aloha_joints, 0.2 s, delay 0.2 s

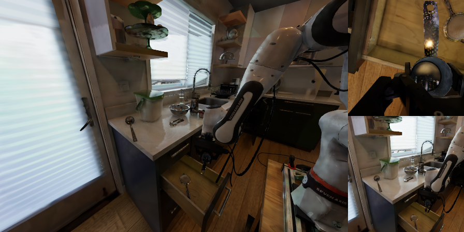R joints 17 15 -8 -148 5 164 79, 438 60 -120, 0 -1 -100, 96 27 0, 54. Camera 234 582 377, 62 -69 -37, -74 -67 1
[0.294, 0.264, -0.138, -2.579, 0.082, 2.857, 1.371, 0.61]

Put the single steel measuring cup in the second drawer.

[0.195, 0.684, -0.046, -2.287, 0.171, 2.989, 1.357, 0.16]
